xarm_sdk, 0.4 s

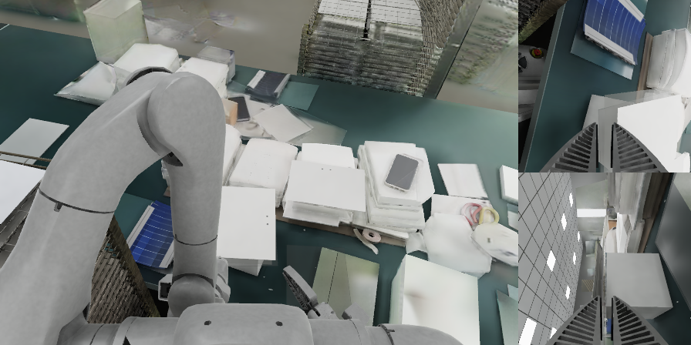R 322 -108 128, 86 51 0, 0 -1 -100, 13. L 323 74 162, 67 -1 -74, 74 -2 67, 17. Camera -109 -4 982, 67 -3 -74, -1 -100 3
right.set_servo_cartesian([322.0, -107.6, 128.0, -90.2, -0.4, -59.0])
right.set_gripper_position(89)
left.set_servo_cartesian([323.0, 73.6, 161.6, 138.1, -0.1, 88.8])
left.set_gripper_position(121)

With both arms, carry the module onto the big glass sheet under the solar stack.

right.set_servo_cartesian([350.9, -86.9, 127.7, -90.2, -0.4, -58.9])
right.set_gripper_position(85)
left.set_servo_cartesian([334.5, 70.5, 138.6, 137.9, -0.3, 89.2])
left.set_gripper_position(119)
